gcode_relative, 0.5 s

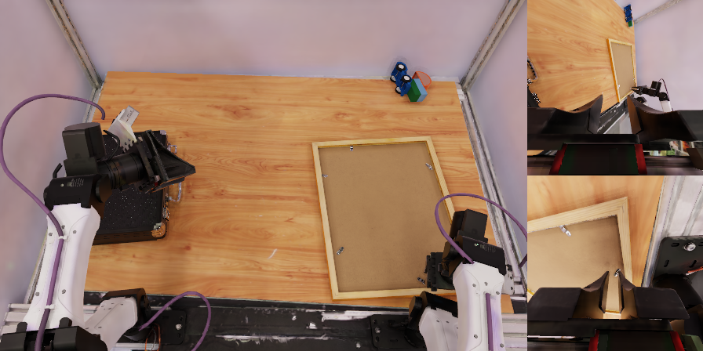R 114 -347 39, 13 -26 -96, -98 12 -16, 19. L 256 197 253, 59 -68 -43, -14 -61 78, 51. Camera -171 12 950, 51 3 -86, 2 -100 -2

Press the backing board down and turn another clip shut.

T1 G91 G1 X-4.2 Y1.5 Z-11.2 A4.8 B12.8 C0.7 S20.0
T2 G91 G1 X0.0 Y0.0 Z0.0 A0.0 B0.0 C0.0 S50.7
